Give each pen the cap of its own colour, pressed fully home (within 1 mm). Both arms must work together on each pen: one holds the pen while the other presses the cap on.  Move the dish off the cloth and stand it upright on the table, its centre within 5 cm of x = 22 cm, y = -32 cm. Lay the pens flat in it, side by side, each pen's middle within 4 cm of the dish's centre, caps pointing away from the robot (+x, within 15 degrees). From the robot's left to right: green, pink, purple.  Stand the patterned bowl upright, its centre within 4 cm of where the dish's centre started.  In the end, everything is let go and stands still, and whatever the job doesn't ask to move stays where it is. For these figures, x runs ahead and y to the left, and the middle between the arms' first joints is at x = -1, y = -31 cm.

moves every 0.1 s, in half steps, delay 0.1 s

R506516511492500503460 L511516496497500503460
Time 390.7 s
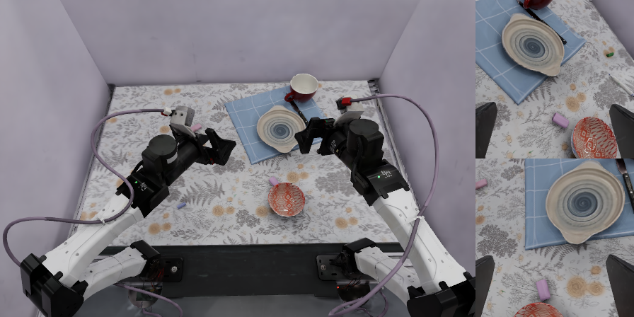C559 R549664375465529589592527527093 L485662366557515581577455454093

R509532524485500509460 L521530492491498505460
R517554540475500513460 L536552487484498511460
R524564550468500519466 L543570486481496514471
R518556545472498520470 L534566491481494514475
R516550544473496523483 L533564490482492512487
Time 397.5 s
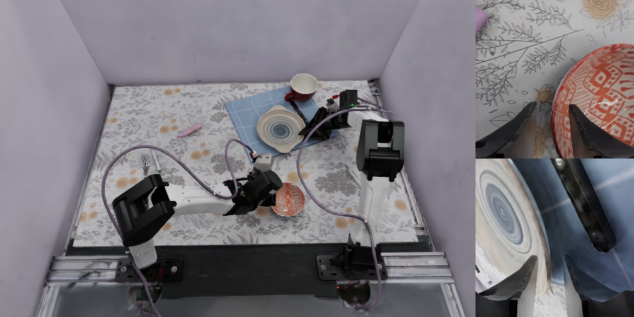C559 R557731419436567538563574475021 L521724353536569563593469480026

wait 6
R500496500500498500479 L500500500500500500474
R500496500500498500479 L500500500500500500474
R500496500500498500487 L500500500500500500483
R502502501500500496495
R504502500500500496495
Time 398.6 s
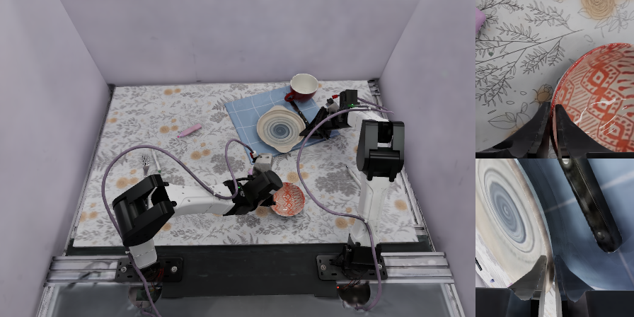C559 R556731419435566538562575476005 L521724353537569563593469480004

R504502500500500496495
R504484502504500511495 L497486501498502504496
R502466501508500523495 L498470499496502505496
R500438500508500521495 L498440499497502503496
R500412500507500518495 L498412499
R506396492507502514496 L495396502
R513386484505502513496 L494380508501502494496
R524388465510504513497 L484372526503502488496
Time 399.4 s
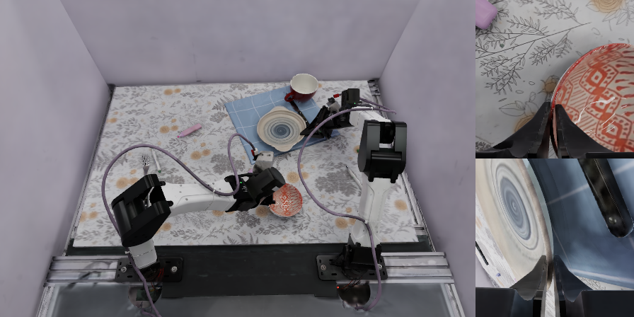C559 R557727417434565537560576474004 L519721352531573560595475481004

R528388449515504515497 L474372541504502486496
R530392437519502517497 L461382551504502486496
R523402427519500517497 L457390555503504488496
R516416427521498518497 L461396555504506486496
R511428424521498518497 L465396555504508486496
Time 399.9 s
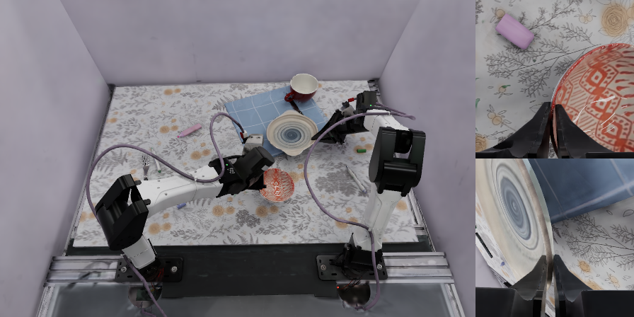C559 R565719404438568538560573467004 L511709359529574561596476484004

R502436420521496518497 L468398560506508485496
R495438421521494518497 L470400563507510483496
R489438424523492518497 L471402566509510484496
R475444426521488518497 L477406573509510484496
R463448425520484519497 L484410578509510484496
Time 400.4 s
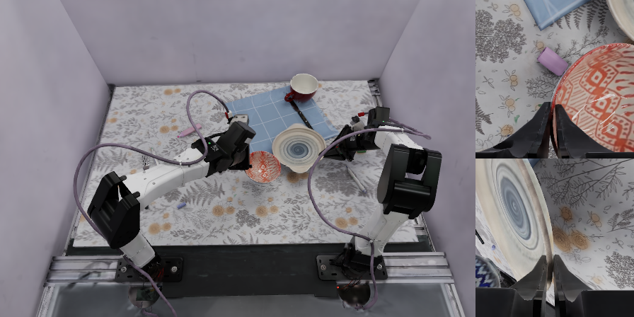C559 R568717386440570539561572466004 L500702372527575560596476487004

R454454424517480521497 L491418581509510484496
R438458427516472522497 L501440588507510488496
R425462433516466524497 L507460590504512491496
R417464440516462524497 L513466586504512491496
R409466448512460527497 L525468589507512490496
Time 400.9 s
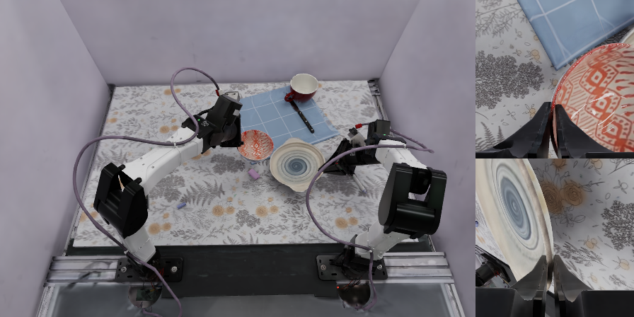C559 R564716371438571534566570473004 L496696388528574561596474488004

R409464454511458529497 L534468589507510488496
R413462465510460528497 L541468587510510487496
R413464469509460530497 L549476584508508486496
R414466472506460531497 L552482581507508488496
R416466477504462532497 L555480580510506487496
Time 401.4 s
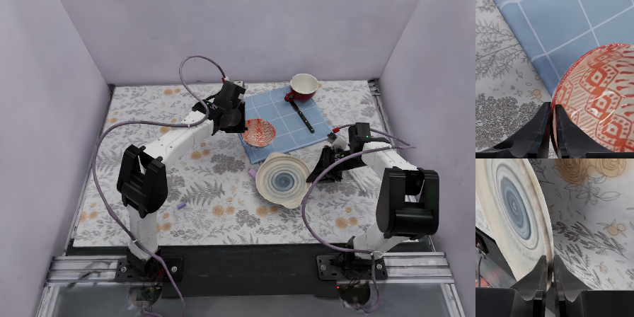C559 R552718364433572519571569490004 L500701403528575560596474487004

R417468481503460534497 L561484576510506487496
R415466490500460535497 L561490570509506489496
R418464493502462536497 L564488569510506487496
R416464492499462537497 L568492564510506487496
R416466488497464538497 L569498558507504488496
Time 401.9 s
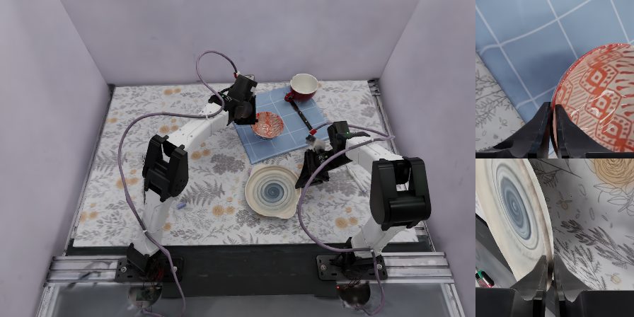C559 R542720361431573503573568507004 L508709417528575560596474487004

R416466488494464539497 L568496553507504488496
R417470486492466538497 L566496544507502488496
R420472487492468540497 L557496529507502490496
R427472488490472539497 L547490522507502490496
R434470487488476538497 L541482522509500489497
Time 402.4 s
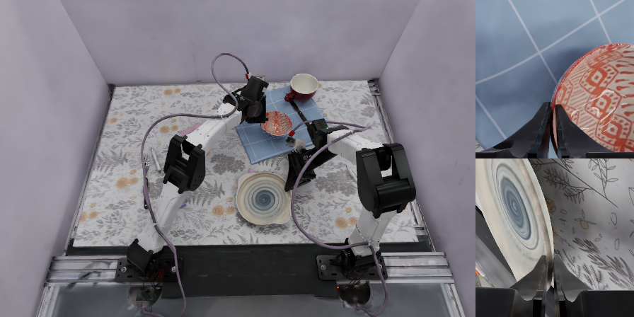C559 R533724360432572487569569523004 L518719425529575560596474486004

R442464488489484536497 L533468521510500487496
R449466487487490536497 L525464517510500487497
R455470487488494534497 L522462514510500487496
R459476489486496533497 L522468514509502489497
R459480489486496533497 L522472514509502489497
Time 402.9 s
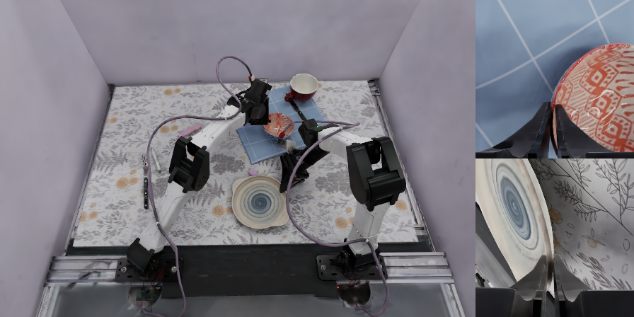C559 R529726360431570481564571530004 L520722426529575559596474487004

R461484490487496531497 L522476514509502489497
R462486492487496529497 L522482514509502489497
R463486495490496528497 L523484512509502489497
R465482496491498527497 L521482511509502489497
R467480495492500523497 L518482508507502490497
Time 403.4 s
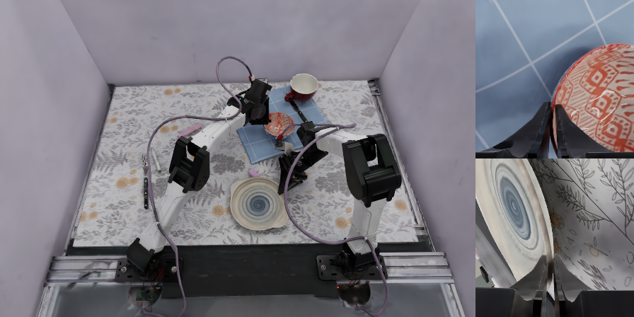C559 R527728359429567477560574529004 L520722427529574561595473486004

R469478495492500523497 L515482505506502492497
R471478496492500523497 L513480501503502493497
R471478496492500523497 L513480501503502493497
R471478496490500522497 L512480498502504494497
R471478496493500521497 L510480498
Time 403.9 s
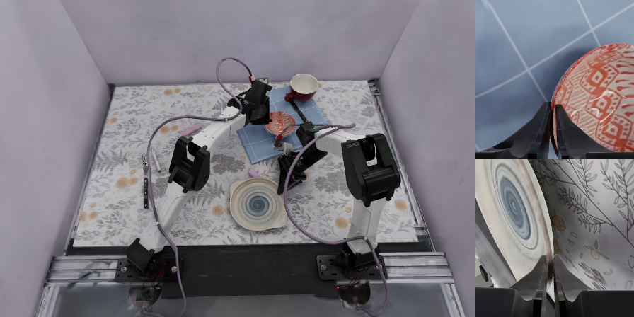C559 R527728359429566476560575529004 L521722428530572562595472487004

R473476497493502521497 L509482499
R479474498494502519497 L509482499
R482474497493502517497 L507482499
R485476495493502517497 L507482499
R486478496494502515497 L507482499
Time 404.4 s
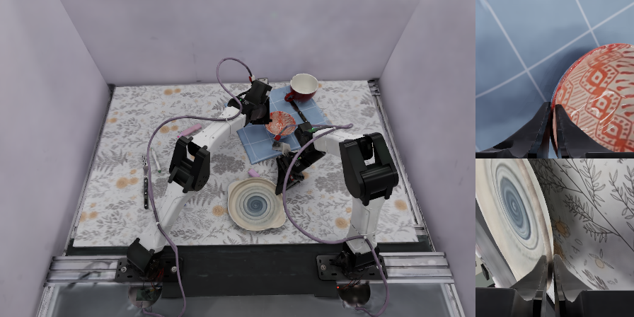C559 R525728359427564475557577529004 L521722428531572562595471486004

R489480495494502513497 L504482500
R493486497494502508497 L504484502
R497490497 L500484504
R499494497 L498482506
L498484506
